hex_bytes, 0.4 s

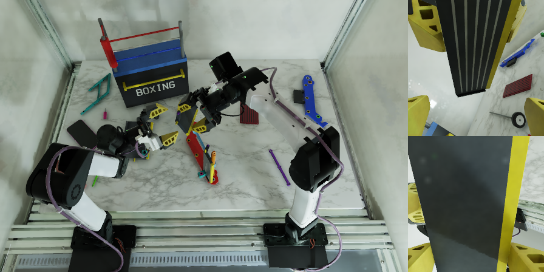R -46 688 454, -80 58 -16, 58 68 -44, 58. L -101 725 469, 92 -15 37, 34 78 -52, 79. Camera 946, 0 87 50, 100 -1 0

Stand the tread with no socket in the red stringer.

5975A0649A0574075AD2CA904E48458D68A28EE251
